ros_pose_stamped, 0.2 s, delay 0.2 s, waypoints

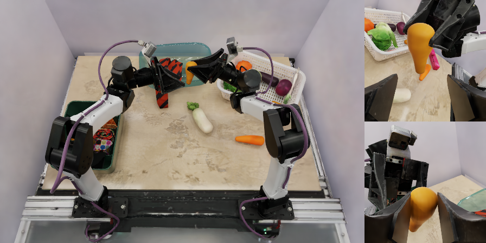R 424 -29 329, 30 89 36, 94 -20 -29, 39. L 388 21 293, 29 -96 1, -80 -24 55, 74. Camera -154 6 977, 48 0 -88, 1 -100 0
right_pose: {position: {x: 0.4238, y: -0.0292, z: 0.3286}, orientation: {x: -0.507, y: -0.255, z: -0.585, w: 0.579}}
right_gripper: {position: 0.0389}
left_pose: {position: {x: 0.3884, y: 0.0207, z: 0.2928}, orientation: {x: 0.661, y: -0.240, z: 0.427, w: 0.568}}
left_gripper: {position: 0.0742}

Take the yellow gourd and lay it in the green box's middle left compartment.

right_pose: {position: {x: 0.4238, y: -0.0292, z: 0.3286}, orientation: {x: -0.511, y: -0.256, z: -0.585, w: 0.576}}
right_gripper: {position: 0.0263}
left_pose: {position: {x: 0.3909, y: 0.0165, z: 0.2905}, orientation: {x: 0.654, y: -0.246, z: 0.431, w: 0.571}}
left_gripper: {position: 0.0459}
